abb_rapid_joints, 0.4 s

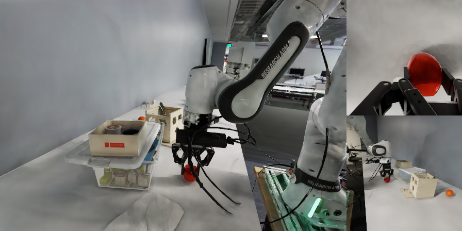R joints -15 -6 31 -152 5 148 89, 407 111 29, 0 0 -100, 97 23 1, 48. Camera 356 619 379, 23 -93 -30, -96 -26 8
MoveAbsJ [-15.4,-5.8,31.4,-152.2,5.2,148.2,89.4], vmax, fine, tool0;
g_MoveTo 48.1;

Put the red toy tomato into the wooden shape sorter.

MoveAbsJ [-15.5,-6.3,31.0,-151.2,5.0,146.6,88.4], vmax, fine, tool0;
g_MoveTo 0.2;
